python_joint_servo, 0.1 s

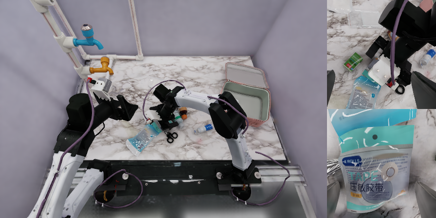R joints 45 125 91 -48 -23 -72, 275 33 17, -21 38 -90, 87 49 1, 89. L joints -12 38 45 -24 21 -16, 237 188 274, 79 -54 -29, -42 -83 37, 89. Camera -110 44 852, 49 -1 -87, -1 -100 0
right.servo_j([0.793, 2.179, 1.594, -0.839, -0.408, -1.258])
right.gripper.move(0.089)
left.servo_j([-0.211, 0.663, 0.783, -0.427, 0.374, -0.280])
left.gripper.move(0.089)

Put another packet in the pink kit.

right.servo_j([0.794, 2.190, 1.589, -0.835, -0.400, -1.266])
right.gripper.move(0.085)
